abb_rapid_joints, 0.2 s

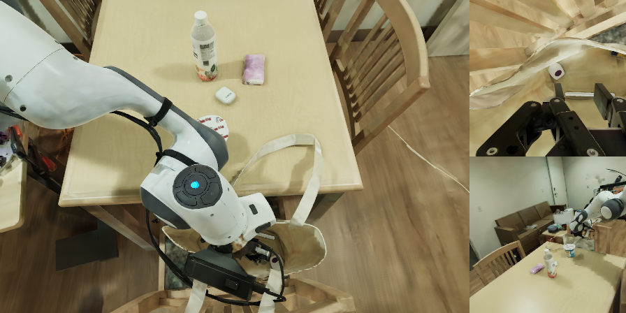R joints -36 77 -9 -55 12 148 -99, 618 -551 -19, 20 -20 -96, -78 56 -28, 38. Camera 558 -645 707, 12 44 -89, 96 -26 0
MoveAbsJ [-36.1,76.9,-8.7,-55.2,12.3,148.1,-99.4], vmax, fine, tool0;
g_MoveTo 37.8;

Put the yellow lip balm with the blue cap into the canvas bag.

MoveAbsJ [-35.2,67.2,-8.7,-67.5,12.5,150.6,-100.4], vmax, fine, tool0;
g_MoveTo 38.4;
